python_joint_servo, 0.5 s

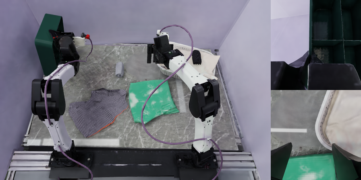R joints 23 119 104 -29 17 14, 522 -127 163, 74 1 -67, 2 -100 1, 83. L joints 0 112 78 38 -30 101, 560 419 306, 87 49 5, -3 17 -99, 3. Camera -147 22 964, 50 -2 -87, 0 -100 3
right.servo_j([0.405, 2.078, 1.807, -0.499, 0.289, 0.251])
right.gripper.move(0.083)
left.servo_j([-0.009, 1.952, 1.356, 0.657, -0.522, 1.762])
left.gripper.move(0.003)

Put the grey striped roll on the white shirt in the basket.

right.servo_j([0.555, 2.150, 1.858, -0.461, 0.446, 0.366])
right.gripper.move(0.084)
left.gripper.move(0.000)
